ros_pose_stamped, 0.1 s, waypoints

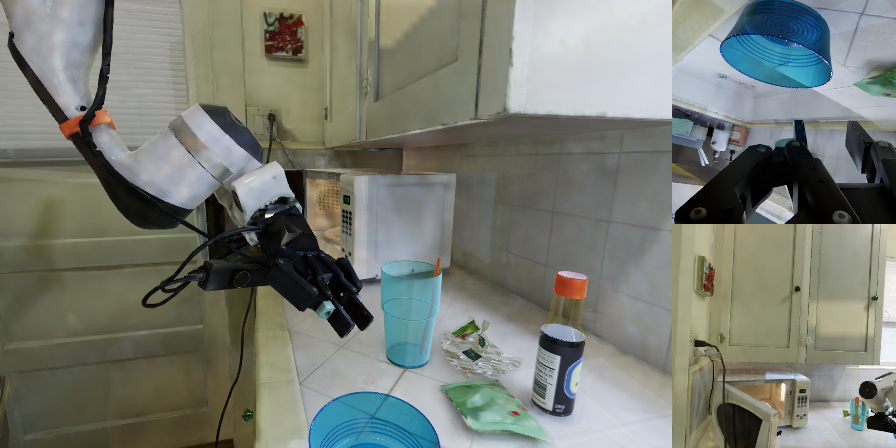R 453 -369 114, 8 -85 -53, 95 23 -21, 36. Camera 219 -634 289, 61 77 -18, 78 -62 0
pose: {position: {x: 0.4531, y: -0.3695, z: 0.1144}, orientation: {x: 0.501, y: 0.716, z: -0.369, w: 0.316}}
gripper: {position: 0.0358}

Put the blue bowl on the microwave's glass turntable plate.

pose: {position: {x: 0.4631, y: -0.4054, z: 0.0895}, orientation: {x: 0.500, y: 0.718, z: -0.368, w: 0.314}}
gripper: {position: 0.0360}
